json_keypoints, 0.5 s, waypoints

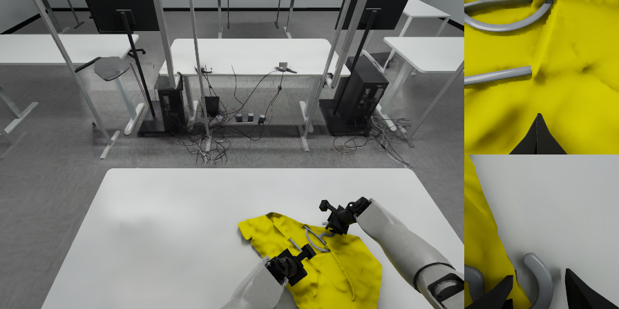R 615 -357 23, 17 30 -94, 84 -54 -2, 44. L 446 -186 44, 32 -57 -76, -88 -47 -1, 0. Base. Camera 159 62 959, 68 0 -73, 0 -100 0
{"right": {"points": [594.4, -393.4, 135.8, 588.4, -340.2, 23.9, 642.0, -374.2, 22.8]}, "left": {"points": [407.8, -117.9, 135.2, 436.8, -191.2, 44.2, 454.4, -181.7, 44.4]}, "base": [0.0, 0.0, 0.000]}

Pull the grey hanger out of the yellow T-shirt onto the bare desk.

{"right": {"points": [593.6, -394.1, 131.5, 606.3, -354.0, 18.7, 623.2, -364.7, 18.5]}, "left": {"points": [402.2, -110.1, 124.1, 429.5, -180.7, 30.5, 447.1, -171.1, 30.5]}}
